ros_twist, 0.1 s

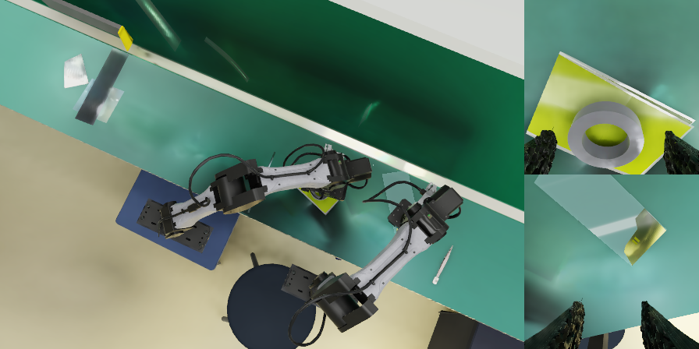R 255 -341 160, 16 -5 -99, -28 -96 0, 40. L 273 -116 33, 0 0 -100, 16 -99 0, 75. Camera -12 -55 1403, 18 8 -98, 41 -91 0

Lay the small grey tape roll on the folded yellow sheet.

right_twist: {linear: {x: 0.000, y: 0.000, z: 0.000}, angular: {x: 0.00, y: 0.00, z: 0.00}}
right_gripper: {position: 0.040}
left_twist: {linear: {x: -0.021, y: 0.030, z: 0.182}, angular: {x: 0.00, y: 0.00, z: 0.00}}
left_gripper: {position: 0.077}
